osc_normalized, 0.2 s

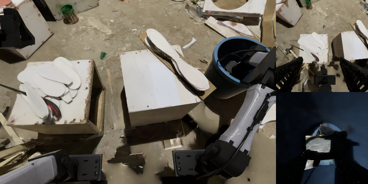R 450 -579 -187, 25 -20 -95, -74 -67 -6, 68. L 274 274 307, 47 -1 -88, 1 -100 2, 94. Camera 43 7 545, 39 -3 -92, -4 -100 2

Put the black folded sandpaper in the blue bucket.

[-0.001, 0.001, -0.035, 0.003, 0.003, 0.000, -0.35, 0.000, 0.000, 0.000, 0.000, 0.000, 0.000, -1.00]
